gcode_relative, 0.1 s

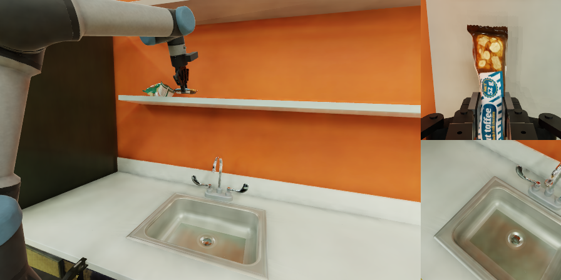R 677 -59 562, 45 1 -89, -89 -1 -45, 18. Camera -128 -468 456, 94 30 -17, 31 -95 5

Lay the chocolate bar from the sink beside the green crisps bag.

G91 G1 X0.3 Y0.2 Z-0.8 A0.0 B0.5 C0.1 S0.0
